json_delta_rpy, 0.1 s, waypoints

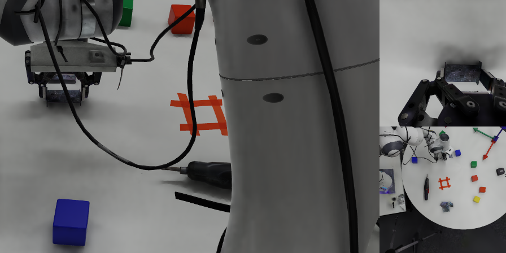R 600 172 10, 0 0 -100, -1 100 0, 63. Camera -121 205 701, 65 -27 -71, -19 -96 20

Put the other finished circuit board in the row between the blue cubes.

{"arm": {"position": {"x": 6.4, "y": 3.3, "z": 0.0}, "rotation": {"roll": 0.0, "pitch": -0.2, "yaw": -0.2}, "grip": 0.28}}
